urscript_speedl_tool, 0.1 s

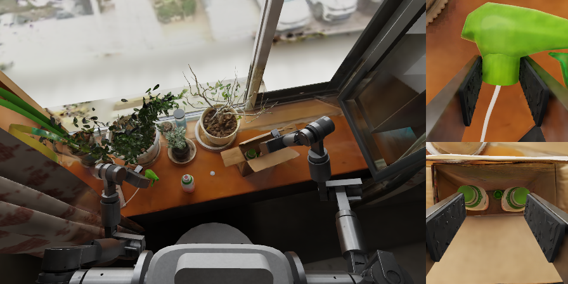R 262 1014 462, -14 93 35, 93 0 36, 52. L -325 1216 360, 29 94 18, 86 -17 -47, 31. Camera 1309, 1 91 42, 100 -1 0

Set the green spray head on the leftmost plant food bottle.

speedl(in_tool([0.000, 0.000, 0.000, 0.00, 0.00, 0.00]), a=5) # right
rq_move(116) # right
speedl(in_tool([0.041, 0.088, -0.068, -0.64, 0.28, 0.08]), a=5) # left
rq_move(255) # left
